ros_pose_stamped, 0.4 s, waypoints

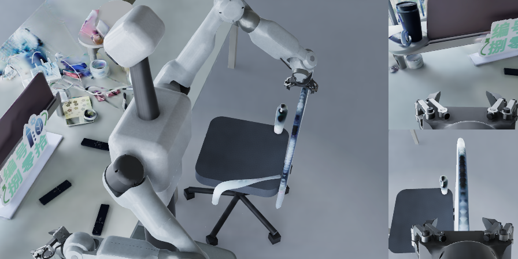R -425 -604 351, 1 -48 -87, -100 -4 1, 89. L 300 327 229, 78 -23 -58, -28 -96 0, 89. Camera -525 1119 1811, 22 -67 -71, -95 -31 0
right_pose: {position: {x: -0.4252, y: -0.6045, z: 0.3511}, orientation: {x: 0.698, y: -0.671, z: 0.178, w: 0.175}}
right_gripper: {position: 0.0894}
left_pose: {position: {x: 0.3002, y: 0.3271, z: 0.2292}, orientation: {x: 0.880, y: -0.123, z: 0.453, w: 0.065}}
left_gripper: {position: 0.0894}

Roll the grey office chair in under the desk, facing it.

right_pose: {position: {x: -0.4344, y: -0.5952, z: 0.3464}, orientation: {x: 0.691, y: -0.669, z: 0.197, w: 0.192}}
